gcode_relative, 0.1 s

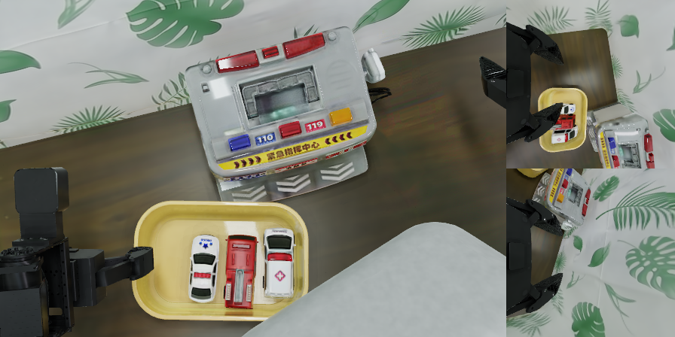R 380 -346 229, 79 19 -58, 24 -97 1, 92. L 281 218 125, 24 -20 -95, -29 -95 13, 92. Camera 165 51 1013, 18 -6 -98, -29 -96 0

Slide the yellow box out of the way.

T2 G91 G1 X-2.0 Y0.4 Z-0.7 A0.3 B0.6 C-0.2 S92.4
